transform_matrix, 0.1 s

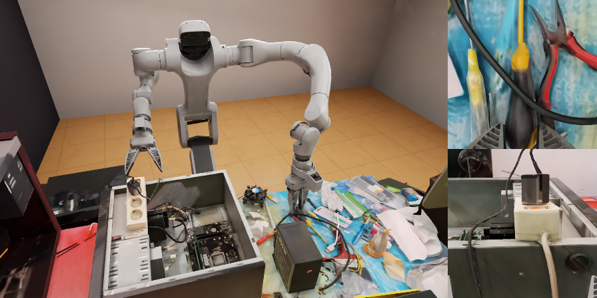R 216 -263 184, 94 -1 -35, -1 -100 0, 119. L 379 315 29, 7 2 -100, 28 -96 0, 29. Base. Camera 1148 -144 896, -81 17 -56, 20 98 0
right matrix: 0.348 -0.007 0.937 0.216 0.001 -1.000 -0.008 -0.263 0.937 0.003 -0.348 0.184; gripper: 0.119
left matrix: 0.956 0.283 0.075 0.379 0.282 -0.959 0.019 0.315 0.077 0.003 -0.997 0.029; gripper: 0.029
base: 0.000 0.000 0.000

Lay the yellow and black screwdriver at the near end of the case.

right matrix: 0.349 -0.007 0.937 0.216 0.000 -1.000 -0.008 -0.263 0.937 0.003 -0.349 0.184
left matrix: 0.956 0.293 -0.007 0.367 0.293 -0.956 -0.004 0.314 -0.008 0.001 -1.000 0.039; gripper: 0.000
